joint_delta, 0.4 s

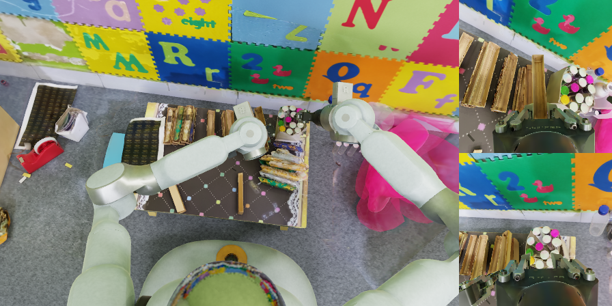R joints 6 38 -52 89 123 -39 36, 618 -187 175, 44 29 -85, 11 -96 -27, 36. L joints 10 -76 41 -82 -125 4 -70, 584 -81 112, 45 -21 -87, 28 -89 36, 24. Camera 27 1 1249, 39 2 -92, 7 -100 1

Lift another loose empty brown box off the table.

R520499474499505506495501 L501503530519496490532496
